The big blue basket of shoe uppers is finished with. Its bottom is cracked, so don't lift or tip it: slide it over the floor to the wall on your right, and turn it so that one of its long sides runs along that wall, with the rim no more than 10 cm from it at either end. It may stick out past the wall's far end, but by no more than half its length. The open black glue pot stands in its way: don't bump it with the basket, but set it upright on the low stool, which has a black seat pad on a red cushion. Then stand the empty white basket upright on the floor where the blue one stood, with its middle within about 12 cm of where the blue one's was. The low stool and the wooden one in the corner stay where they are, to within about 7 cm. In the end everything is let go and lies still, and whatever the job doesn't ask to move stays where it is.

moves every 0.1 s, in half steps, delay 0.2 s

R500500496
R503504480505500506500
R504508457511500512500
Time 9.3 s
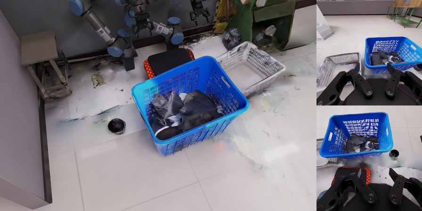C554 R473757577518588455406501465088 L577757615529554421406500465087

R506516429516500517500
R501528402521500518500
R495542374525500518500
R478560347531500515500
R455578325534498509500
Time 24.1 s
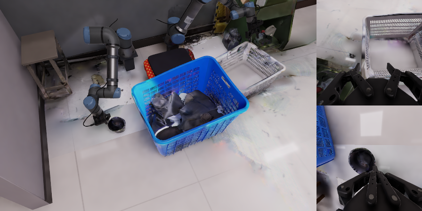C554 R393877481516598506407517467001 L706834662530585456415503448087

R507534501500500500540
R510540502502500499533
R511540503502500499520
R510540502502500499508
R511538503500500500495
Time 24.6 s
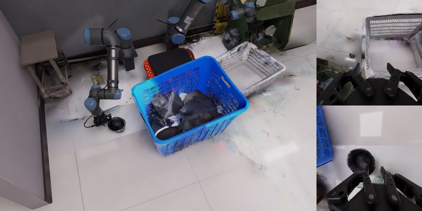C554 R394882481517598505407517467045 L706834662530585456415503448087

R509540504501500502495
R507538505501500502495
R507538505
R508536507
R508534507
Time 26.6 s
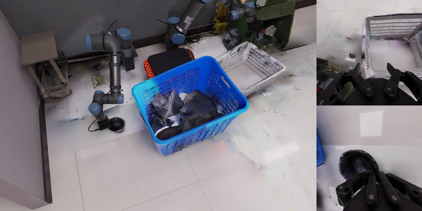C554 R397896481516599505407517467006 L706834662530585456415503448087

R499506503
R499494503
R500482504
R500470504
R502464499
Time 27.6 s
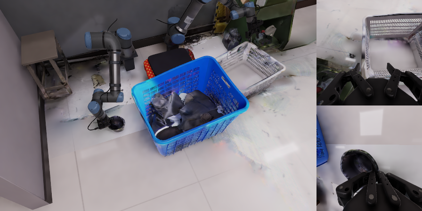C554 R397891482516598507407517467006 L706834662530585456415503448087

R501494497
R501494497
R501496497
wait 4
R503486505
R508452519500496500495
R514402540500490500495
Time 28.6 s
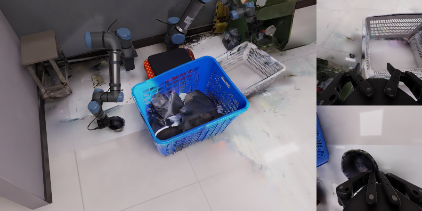C554 R397890482516599506407517467006 L706834662530585456415503448087

R520360564500484500495
R522330590500480500495
R524316614500478500495
R522316637500476500495
R522328653500476500495
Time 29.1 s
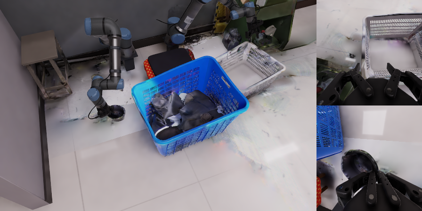C554 R400863495516598508411517458006 L706834662530585456415503448087

R517352661500476500495
R514378655500478500495
R510408639500482500495
R506436610500486500495
R501464572500492500495
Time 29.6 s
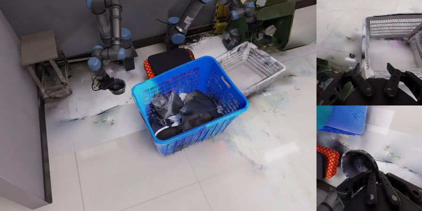C554 R405827529514598510420517443006 L706834662530585456415503448087

R501486531
R500500509
R500504500
R498504501
R498504501
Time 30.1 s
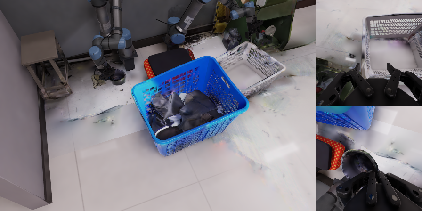C554 R405820541514598511423517439006 L706834662530585456415503448087

R500504500
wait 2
R510502502
R539504502500498500495
R582508506498496501495
R626510513498494501495
R658514525499492503495
R682518542499490503495
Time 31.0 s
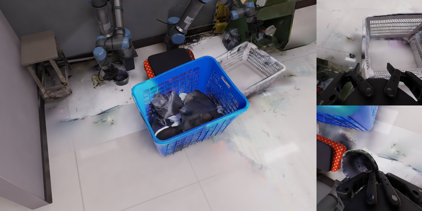C554 R411822541513599511424517438006 L706834662530585456415503448087

R699520565498490501495
R707522588497490499495
R704522609497490499495
R692524629500488500495
R674524646500488500495
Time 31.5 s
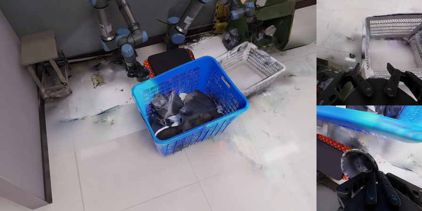C554 R453826552511599511428516433006 L706834662530585456415503448087

R652524655501488497495
R628522657501490497495
R601522650501490497495
R577518638502492499495
R554514616502494499495
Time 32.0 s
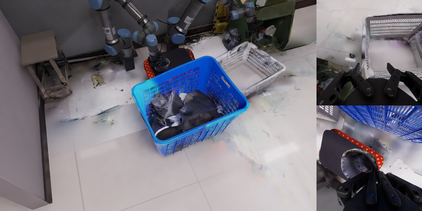C554 R491832585511599512435516426006 L706834662530585456415503448087

R538510589502496499495
R522506554
R510502524
R503498505
hold
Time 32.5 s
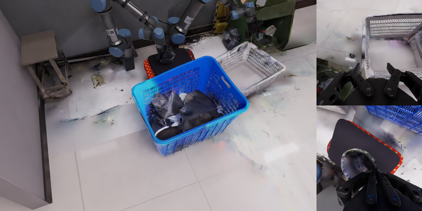C554 R503836610510599514438517423006 L706834662530585456415503448087

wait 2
R500510500
R500522500
R500534500
R500534500
R500524500
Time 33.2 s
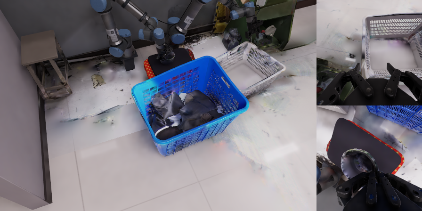C554 R504838610511598514438517423006 L706834662530585456415503448087

R500518500
R500516500
R500512500500500500531
R498506501500500500531
R498502501500500500531
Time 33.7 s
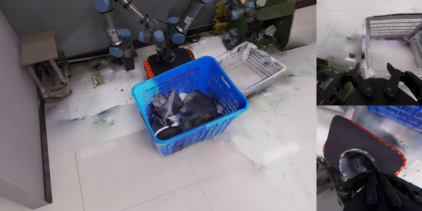C554 R504843610511598514438517423006 L706834662530585456415503448087

R500500500500500500518
R500500500500500500505
hold
hold
hold
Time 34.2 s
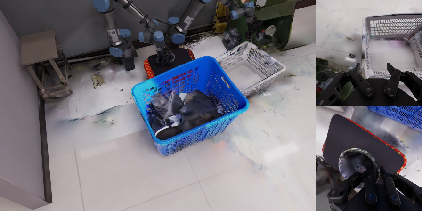C554 R504844610511598514438517423037 L706834662530585456415503448087

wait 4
R499488498500500500540
R498476496500500500540
R497466495500500500540
R497466495500500500537
R497466495500500500524
R497466495500500500512
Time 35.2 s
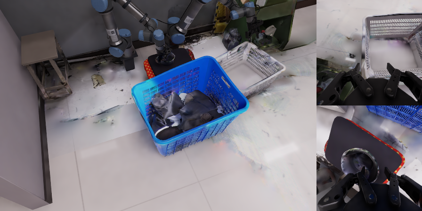C554 R503840610511598514438517423070 L706834662530585456415503448087

R497466495
R497470495
R498482496
R499492498
hold
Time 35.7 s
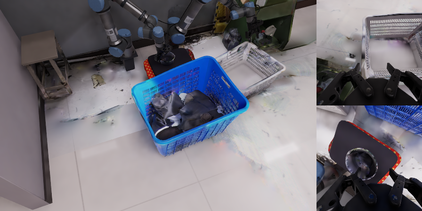C554 R502833609511599514438517423088 L706834662530585456415503448087

hold
R504496498
R514490493
R533482485498502501500
R549476477496504505500
R566468470494508505500
R580462463494508505500
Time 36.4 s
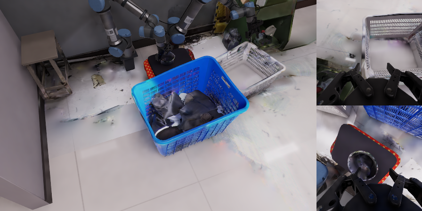C554 R506830607511599513438517424088 L706834662530585456415503448087

R595456457493510504500
R604454452492510506500
R614450451492512506500
R622450449490512507500
R629450448489514506500
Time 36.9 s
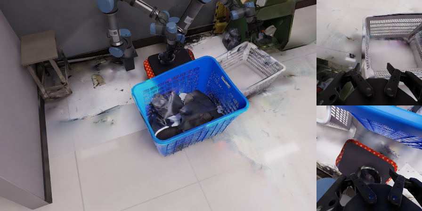C554 R526820597507600506432510428088 L706834662530585456415503448087

R632454446488514507500
R637456446488516507500
R636460449488516507500
R633464453487516505500
R630470454487514505500
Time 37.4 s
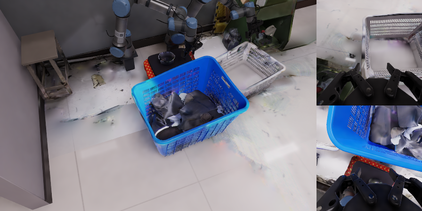C554 R556808585503600497424500436088 L706834662530585456415503448087

R626474456487514505500
R619482460487514505500
R611486466486516503500
R602492471486514503500
R593496474488514502500
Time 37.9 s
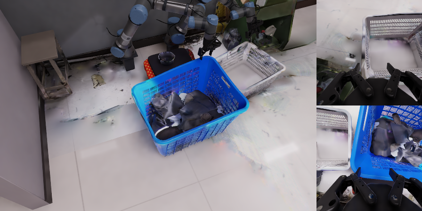C554 R585801575499599486417491446088 L706834662530585456415503448087

R585500476488512502500
R573506480489512501500
R564508484489510501500
R554510487489510501500
R545510490491508500500
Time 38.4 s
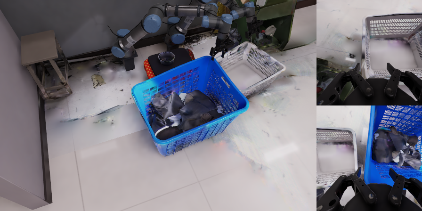C554 R605800569496597476411485456088 L706834662530585456415503448087

R535512493493508499500
R527512495494506501500
R520508496494504501500
R512506498
R504506500
